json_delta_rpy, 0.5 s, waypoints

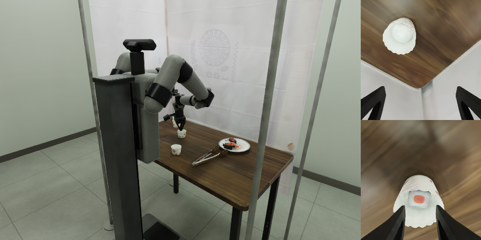R 419 124 62, 5 -5 -100, 63 78 -1, 33. L 530 308 192, 11 7 -99, -58 82 0, 78. Camera -627 -767 625, 72 61 -34, 65 -76 0

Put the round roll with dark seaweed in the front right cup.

{"right": {"position": {"x": 38.0, "y": -191.4, "z": 36.5}, "rotation": {"roll": -4.5, "pitch": -4.0, "yaw": -34.2}}, "left": {"position": {"x": 0.1, "y": 0.0, "z": 0.0}, "grip": 0.88}}
